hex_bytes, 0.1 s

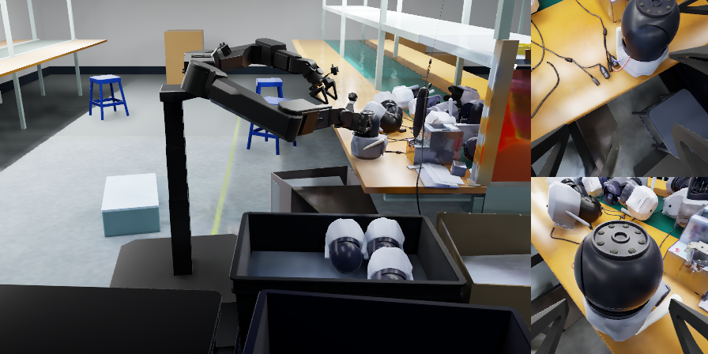R 371 511 2000, 65 40 65, 72 -4 -70, 99. L 277 445 2177, 56 77 -30, -49 2 -87, 99. Base. Camera 658, 0 34 94, 100 0 0

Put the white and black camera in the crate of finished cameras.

8628527AC7A26DC7F00007A47B571283487F7BC000800800800
